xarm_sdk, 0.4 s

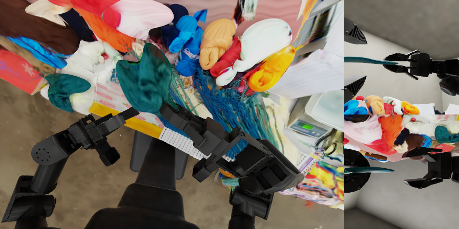R 402 18 393, 34 93 -14, -20 22 95, 8. L 357 111 360, 58 -71 39, 23 -31 -92, 60. Camera 475 17 745, -24 -4 -97, 21 -98 -1
right.set_servo_cartesian([402.1, 17.6, 393.1, 98.4, 15.4, 161.9])
right.set_gripper_position(68)
left.set_servo_cartesian([356.8, 111.3, 359.6, -67.2, -1.2, -141.1])
left.set_gripper_position(537)

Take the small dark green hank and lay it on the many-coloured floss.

right.set_servo_cartesian([438.7, -129.2, 387.4, 78.0, -6.4, 144.4])
right.set_gripper_position(0)
left.set_servo_cartesian([356.9, 111.4, 359.7, -67.2, -1.2, -141.2])
